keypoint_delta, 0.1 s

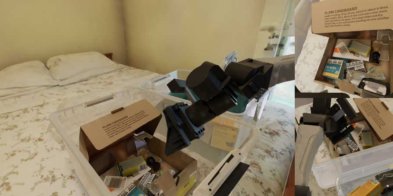R 64 315 353, -71 68 18, 52 34 78, 68. Camera 462, -1 42 91, 100 3 0

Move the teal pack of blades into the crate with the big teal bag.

R496531493504508497511506504
